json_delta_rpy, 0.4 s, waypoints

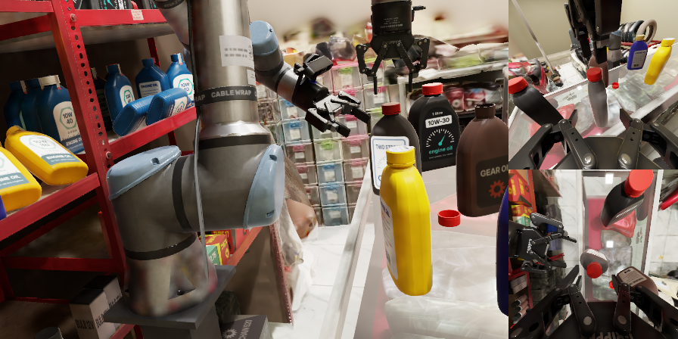R 416 46 234, -3 5 -100, 2 -100 -5, 64. L 456 126 153, -31 -79 -52, -89 44 -13, 84. Camera -555 -6 380, 89 35 -28, 32 -93 -16

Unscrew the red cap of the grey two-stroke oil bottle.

{"right": {"position": {"x": 5.4, "y": 5.6, "z": -1.6}, "rotation": {"roll": -3.0, "pitch": -1.2, "yaw": -1.3}, "grip": 0.73}, "left": {"position": {"x": -0.2, "y": -2.0, "z": -24.4}, "rotation": {"roll": 1.8, "pitch": 7.1, "yaw": 2.6}}}
